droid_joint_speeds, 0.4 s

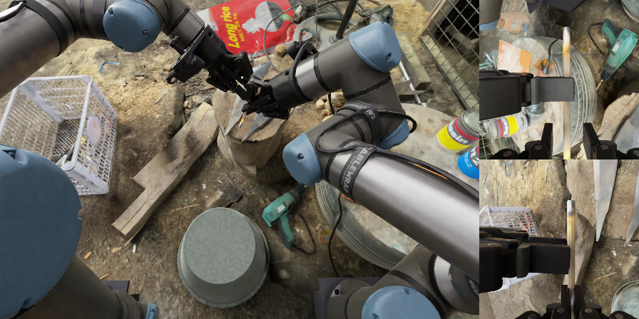R joints -56 -85 -125 -26 114 59, 448 -64 469, 21 60 -77, -25 -73 -64, 6. L joints -97 -107 -90 -90 43 -160, 493 -63 473, -31 -67 -67, 22 63 -74, 31. Camera 62 -33 982, 44 -1 -90, -1 -100 1

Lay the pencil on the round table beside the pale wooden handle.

[0.00, 0.00, 0.00, 0.00, 0.00, 0.00, 1.00, 0.27, 0.10, 0.30, -0.65, 0.09, 0.36, 0.65]
